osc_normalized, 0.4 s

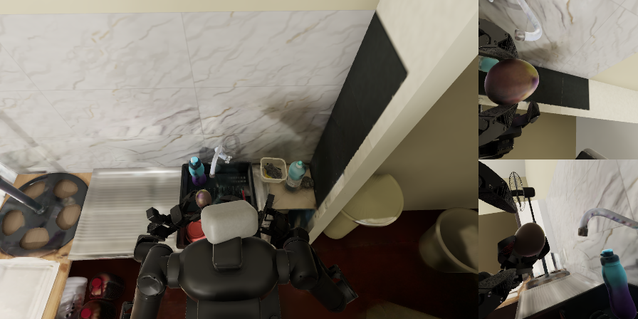R 269 43 332, 38 93 -1, -23 9 -97, 92. L 298 92 335, 38 -82 42, -92 -33 20, 68. Camera -158 -23 1375, 52 -2 -85, -4 -100 1

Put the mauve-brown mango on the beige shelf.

[0.020, 0.040, 0.003, -0.001, 0.000, -0.001, -1.00, 0.000, 0.001, -0.001, 0.000, 0.000, 0.000, -0.33]
